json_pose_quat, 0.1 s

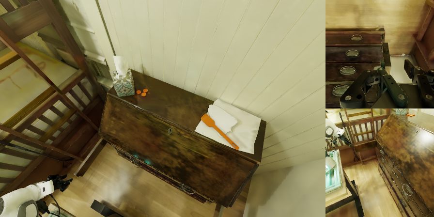R 243 295 2, 42 -3 -91, 8 100 0, 46. Camera 425 -304 1021, 47 20 -86, 39 -92 0
{"arm": {"position": [0.243, 0.295, 0.002], "rotation": [0.214, 0.038, 0.976, -0.006], "gripper": 0.046}}

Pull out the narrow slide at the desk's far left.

{"arm": {"position": [0.242, 0.287, 0.011], "rotation": [0.201, 0.037, 0.979, -0.008], "gripper": 0.045}}
